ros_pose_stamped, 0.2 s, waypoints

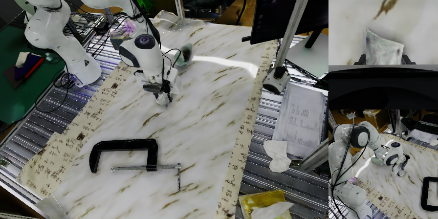R -7 -481 19, -1 1 -100, -9 100 1, 60. Camera -424 -864 772, 40 39 -83, 44 -88 -20
pose: {position: {x: -0.0074, y: -0.4809, z: 0.0188}, orientation: {x: 0.045, y: -0.999, z: -0.007, w: 0.004}}
gripper: {position: 0.0599}

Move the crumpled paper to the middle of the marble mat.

pose: {position: {x: -0.0084, y: -0.4906, z: 0.0248}, orientation: {x: 0.046, y: -0.999, z: 0.002, w: -0.002}}
gripper: {position: 0.0548}
